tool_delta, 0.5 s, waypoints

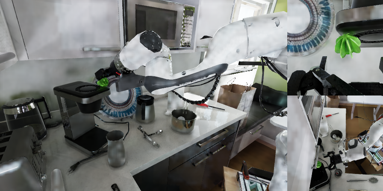R -174 157 660, -59 47 66, -74 1 -67, 88. Camera 562, 0 36 93, 100 -1 0

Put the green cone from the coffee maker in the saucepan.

R504501578499499501499
